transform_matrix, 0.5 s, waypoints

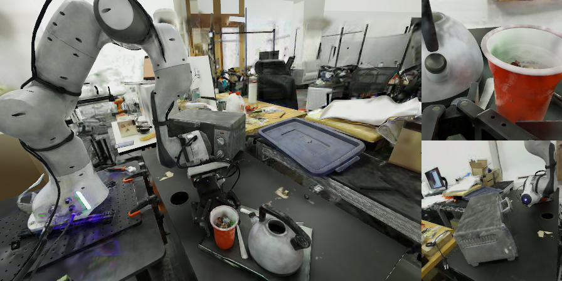R 347 -355 47, -17 -93 -32, -98 18 -1, 89. Camera 176 -647 485, 42 80 -42, 86 -50 -8
matrix: -0.063 -0.984 -0.170 0.347 -0.313 0.181 -0.932 -0.355 0.948 -0.005 -0.319 0.047; gripper: 0.089

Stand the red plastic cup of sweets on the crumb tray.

matrix: -0.058 -0.984 -0.167 0.361 -0.319 0.176 -0.931 -0.268 0.946 -0.001 -0.325 0.105
